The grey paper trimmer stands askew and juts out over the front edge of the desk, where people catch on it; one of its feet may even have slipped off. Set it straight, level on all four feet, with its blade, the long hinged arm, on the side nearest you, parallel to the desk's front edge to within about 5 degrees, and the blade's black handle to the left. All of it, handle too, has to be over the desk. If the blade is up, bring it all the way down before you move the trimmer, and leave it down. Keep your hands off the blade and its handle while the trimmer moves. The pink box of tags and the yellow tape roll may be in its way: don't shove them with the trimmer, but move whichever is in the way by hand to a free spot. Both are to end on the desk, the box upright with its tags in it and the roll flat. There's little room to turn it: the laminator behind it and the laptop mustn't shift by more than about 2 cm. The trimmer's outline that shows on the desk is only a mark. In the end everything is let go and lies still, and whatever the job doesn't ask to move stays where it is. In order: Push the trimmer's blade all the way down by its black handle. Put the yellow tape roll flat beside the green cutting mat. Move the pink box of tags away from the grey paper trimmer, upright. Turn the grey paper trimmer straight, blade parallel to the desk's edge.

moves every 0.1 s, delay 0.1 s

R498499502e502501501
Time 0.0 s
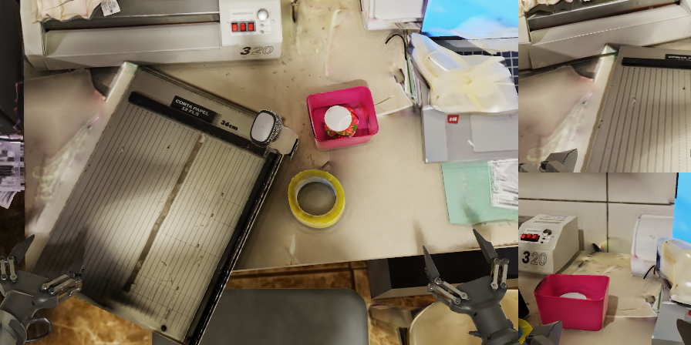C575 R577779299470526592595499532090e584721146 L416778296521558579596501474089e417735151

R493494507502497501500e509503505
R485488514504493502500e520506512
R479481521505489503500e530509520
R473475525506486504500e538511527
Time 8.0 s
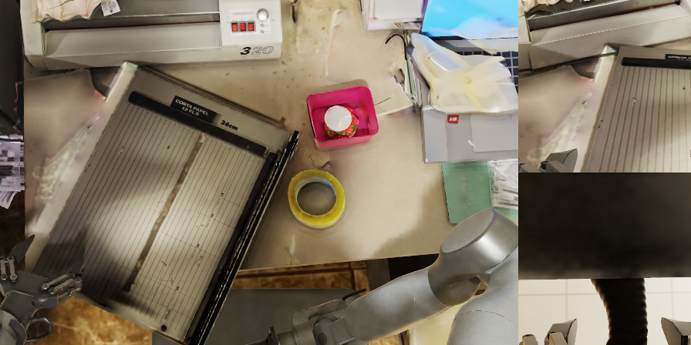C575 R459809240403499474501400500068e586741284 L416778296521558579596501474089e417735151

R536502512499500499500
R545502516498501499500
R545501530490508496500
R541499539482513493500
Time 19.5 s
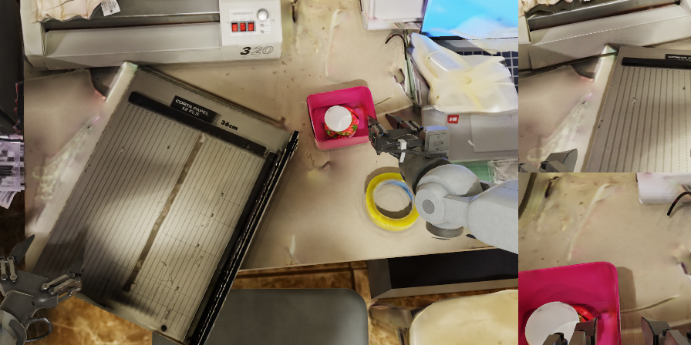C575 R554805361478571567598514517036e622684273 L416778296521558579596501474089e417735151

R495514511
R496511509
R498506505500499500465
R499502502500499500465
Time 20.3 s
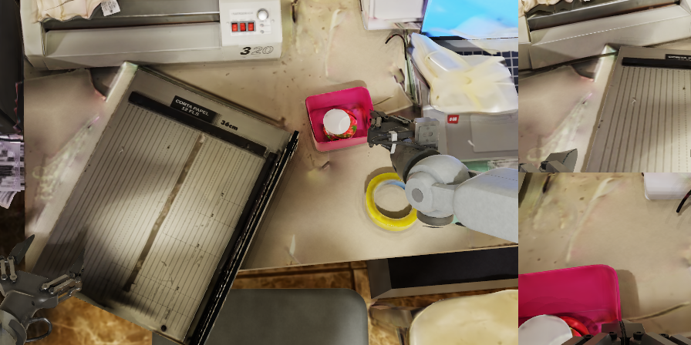C575 R552810365478571567597514517003e617687279 L416778296521558579596501474089e417735151

hold
R500494500
R500487500
R500483500
R501483500
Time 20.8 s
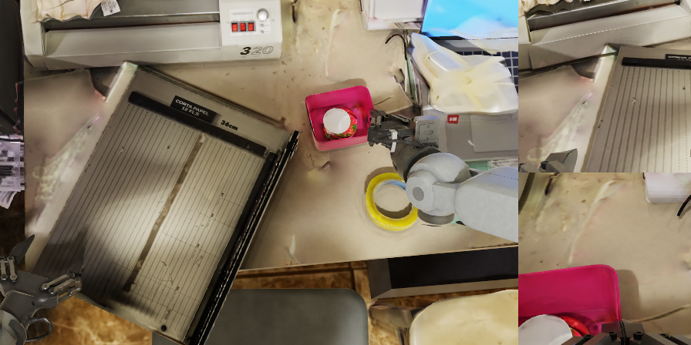C575 R552808365478571566597514518003e618686278 L416778296521558579596501474089e417735151

R501490500
R501496500
hold
hold
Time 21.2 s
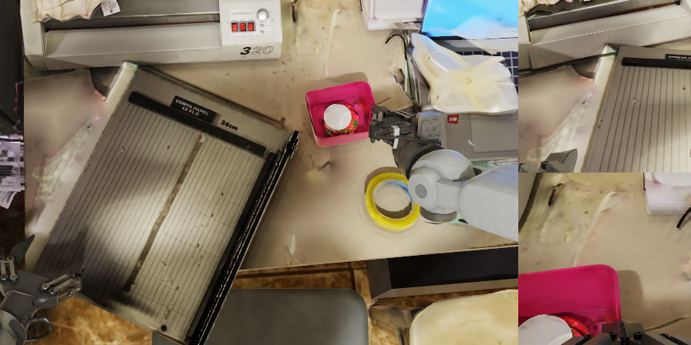C575 R552804365478571567597514518003e619684277 L416778296521558579596501474089e417735151

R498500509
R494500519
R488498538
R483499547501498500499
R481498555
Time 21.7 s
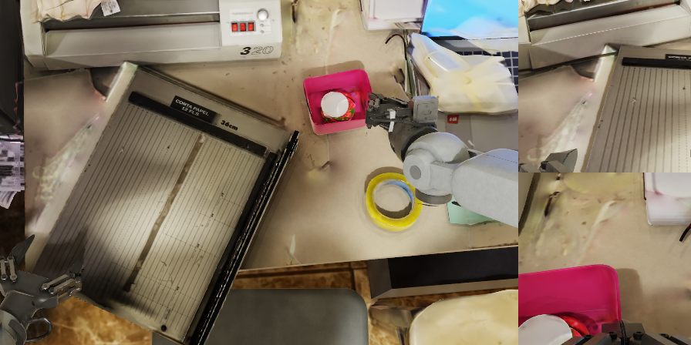C575 R551805372478572566598514517003e616684280 L416778296521558579596501474089e417735151

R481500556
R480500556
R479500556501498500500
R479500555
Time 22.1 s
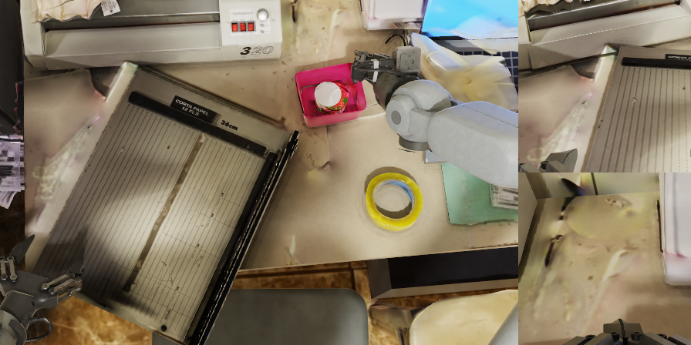C575 R545804393477571566597514518000e604687291 L416778296521558579596501474089e417735151

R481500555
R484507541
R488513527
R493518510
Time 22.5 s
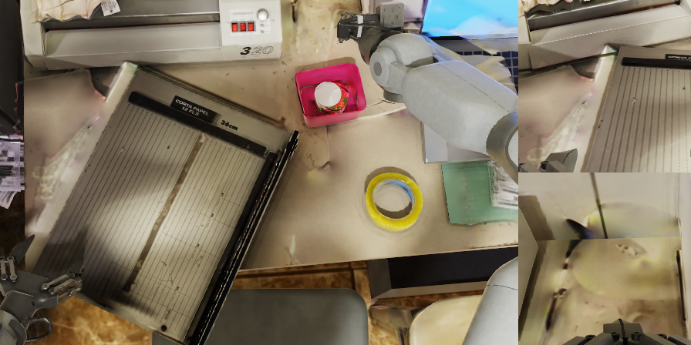C575 R538805415476570567597514520000e590694300 L416778296521558579596501474089e417735151

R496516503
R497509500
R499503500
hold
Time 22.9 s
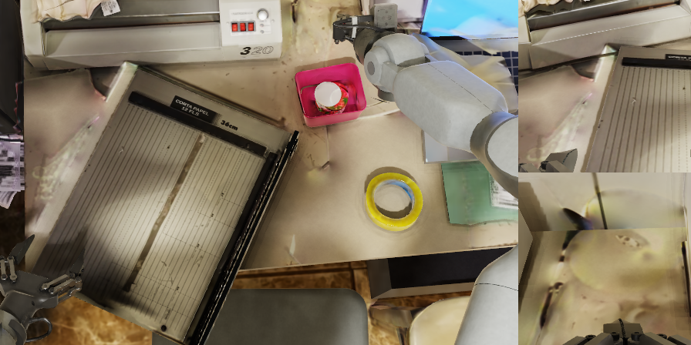C575 R537810416476571566597514520000e586698302 L416778296521558579596501474089e417735151

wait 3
R501491494500499500514
R504484488500499500507
R511474475500500500512
R516470464500500500506
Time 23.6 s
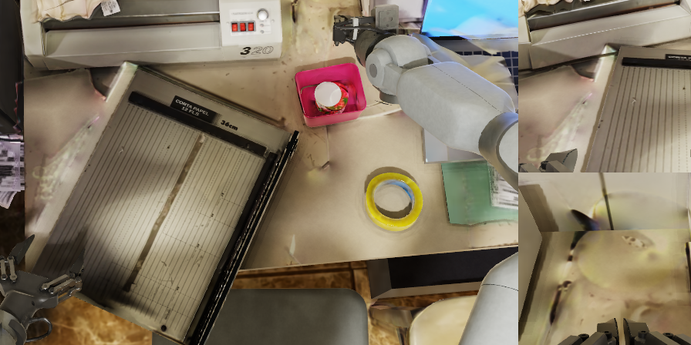C575 R536807414475571566597515521008e589695301 L416778296521558579596501474089e417735151

R518477451500499500512
R521485444500499500508
R522495436499498500511
R522497436499498500507
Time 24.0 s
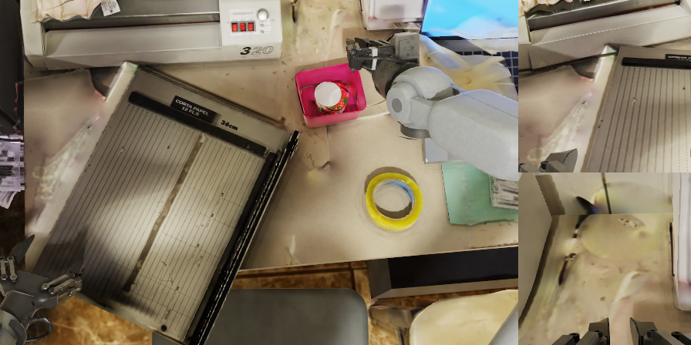C575 R542798397475571566597514522019e604685291 L416778296521558579596501474089e417735151

R521498440499499501509
R519498444499499501506
R515498459499500500506
R511499471
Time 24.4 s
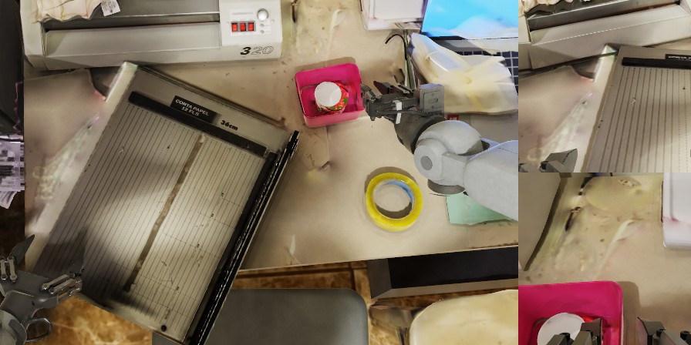C575 R550797371473571565596514525030e618681277 L416778296521558579596501474089e417735151

R505498487
R502500494
hold
hold
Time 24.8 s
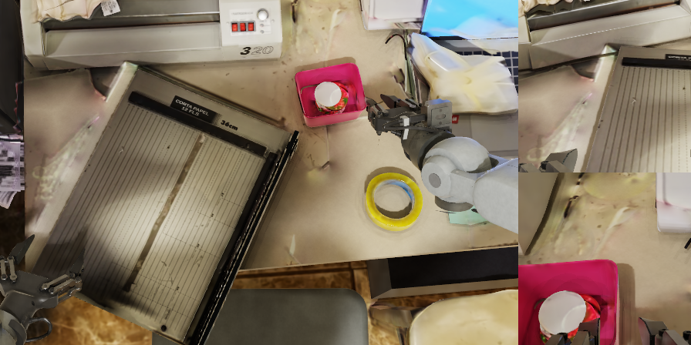C575 R551797366473571565596514524032e621680273 L416778296521558579596501474089e417735151

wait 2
R497509504500502500500
R494518510500504500500
R489527515500503500500
R487529520500502500500
R490526518
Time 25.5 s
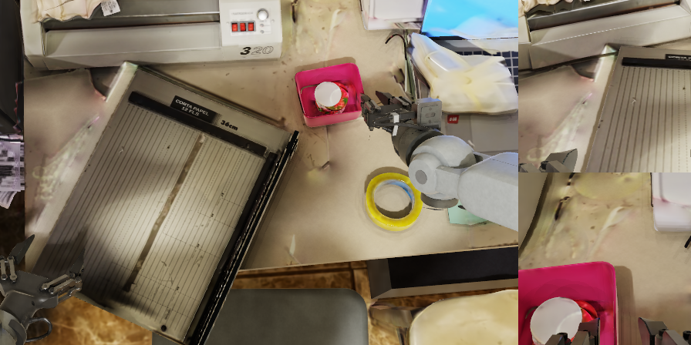C575 R550803371476571567597514520032e617684279 L416778296521558579596501474089e417735151

R491521515
R493515512
R494512510
R496506505500500500468
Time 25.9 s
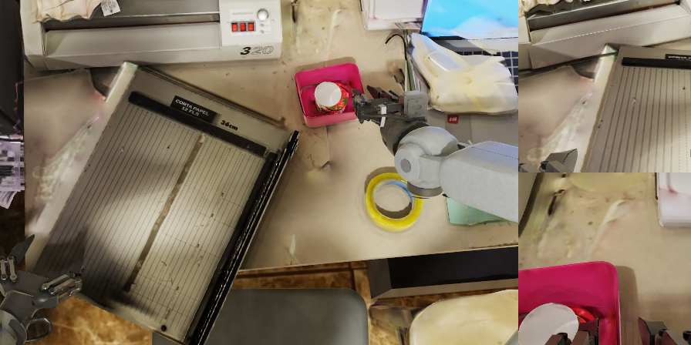C575 R547810377476571567597514519032e611688285 L416778296521558579596501474089e417735151

R498503502500500500468
R498501501500500500479
hold
hold
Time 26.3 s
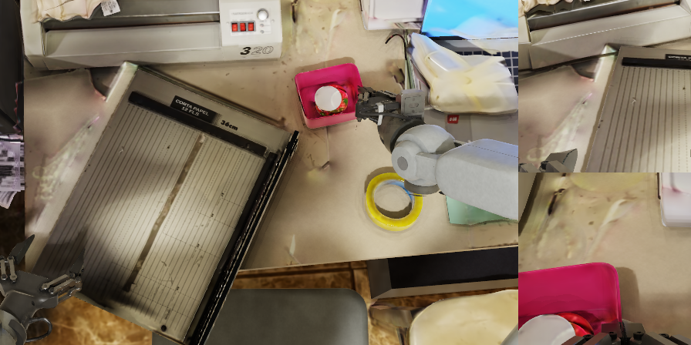C575 R547811378477571567597514519003e610689286 L416778296521558579596501474089e417735151

hold
R500496500
R500491500
R500487500
R500487500
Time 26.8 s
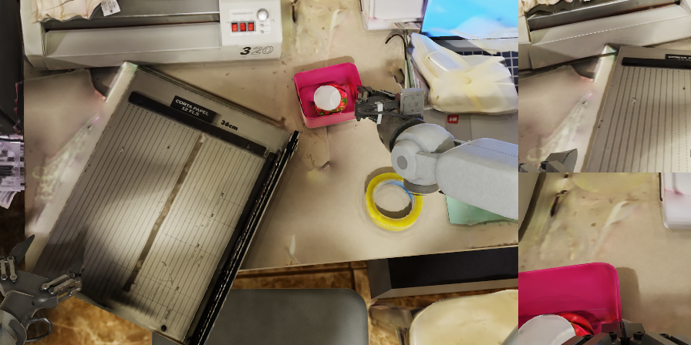C575 R546810378476571566597514519003e610688286 L416778296521558579596501474089e417735151

R500492500
R500496500
hold
hold
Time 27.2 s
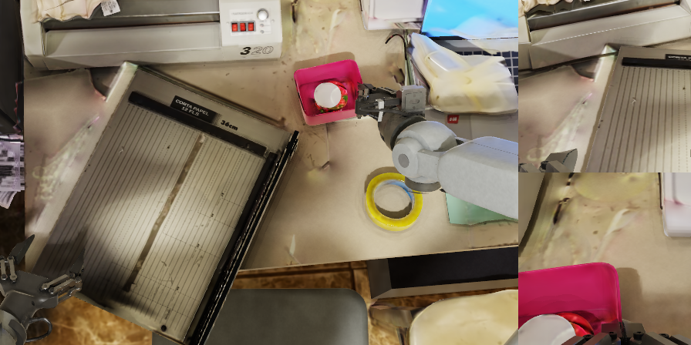C575 R546807378476571567597514519003e611687286 L416778296521558579596501474089e417735151

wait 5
R500500508500501500499
R500501517500502500499
R498499531500503500499
R496500538500504500499
R494499545501505500499
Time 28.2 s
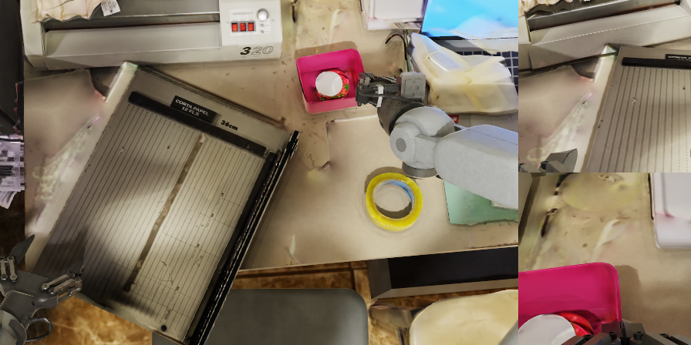C575 R547807386479571567598514515003e608688288 L416778296521558579596501474089e417735151

R494500546501505500499
R493500545501504500499
R494500545500504500499
R494504537500504500499
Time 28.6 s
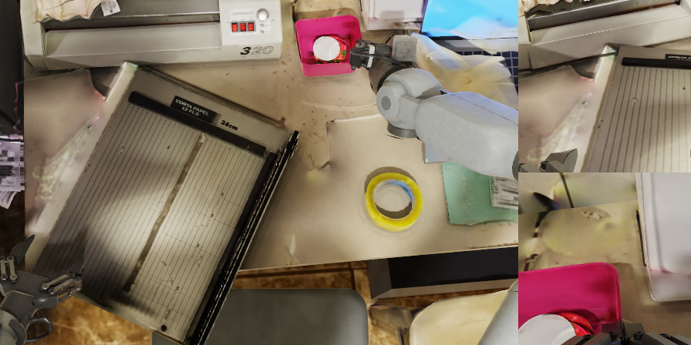C575 R546807403484571568599514508003e599692295 L416778296521558579596501474089e417735151

R495506530501503500499
R495512514
R497513505
R497509500
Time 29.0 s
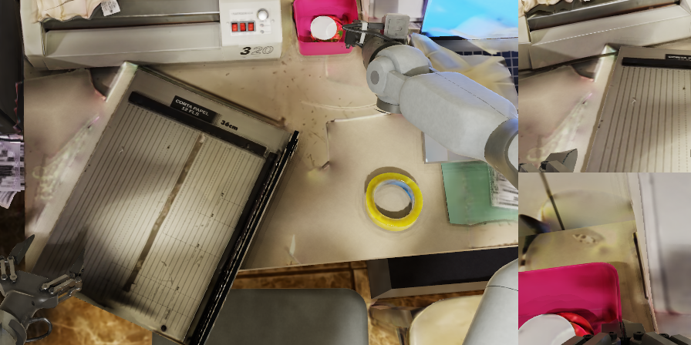C575 R546810413487571569599514505003e591696299 L416778296521558579596501474089e417735151

R498504500
hold
R499499501
R499500501
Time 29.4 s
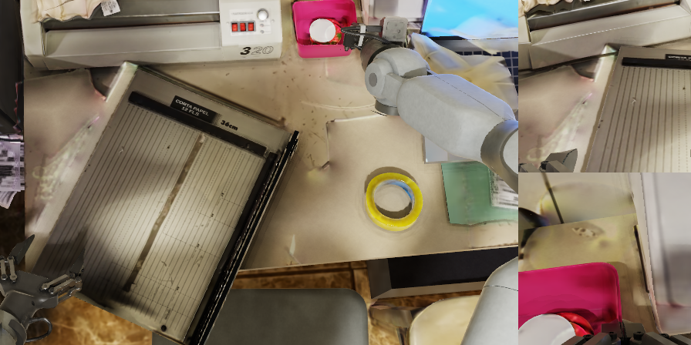C575 R545811412487571569599514505003e590697300 L416778296521558579596501474089e417735151

hold
hold
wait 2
R500500500500500500518
R500500500500500500518
